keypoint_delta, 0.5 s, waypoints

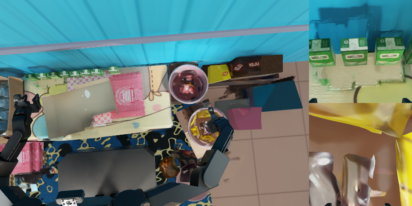R 347 1334 -14, 0 100 0, 92 0 39, 35. L -666 1176 141, -6 57 82, 100 1 7, 59. Camera 1377, -1 100 9, 100 1 0

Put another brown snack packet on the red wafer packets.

R497533505504501504496501499 L500500500505500500496500500
